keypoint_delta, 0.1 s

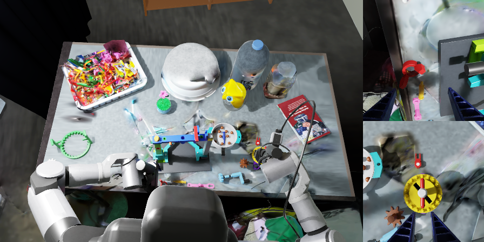R 385 1159 354, 14 87 47, 96 -1 -27, 22. L -75 1252 271, 26 96 10, 3 -12 99, 70. Camera 1326, 2 91 40, 100 -2 0

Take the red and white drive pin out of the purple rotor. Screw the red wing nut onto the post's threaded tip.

R500500500505500499496500501 L509501502477507499496499490
